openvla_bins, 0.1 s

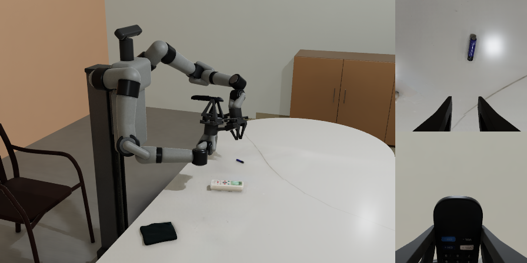R 68 -120 1764, 11 -99 -12, 44 -6 90, 42. L 186 25 1972, 12 99 9, 69 -15 70, 25. Camera 822, 0 -94 -34

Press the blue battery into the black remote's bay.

128 128 128 128 128 128 80 127 133 130 128 128 129 74
